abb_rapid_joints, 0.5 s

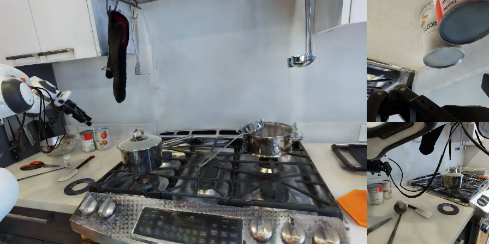R joints 59 45 -10 -58 -37 111 95, 550 -608 167, -27 -61 -75, 86 -50 9, 88. Camera -593 -25 438, 61 -74 -26, -79 -61 -10
MoveAbsJ [58.6,45.5,-9.7,-58.1,-37.3,111.4,95.3], vmax, fine, tool0;
g_MoveTo 88.2;

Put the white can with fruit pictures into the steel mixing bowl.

MoveAbsJ [59.7,47.8,-10.7,-55.4,-39.1,110.7,94.2], vmax, fine, tool0;
g_MoveTo 87.9;
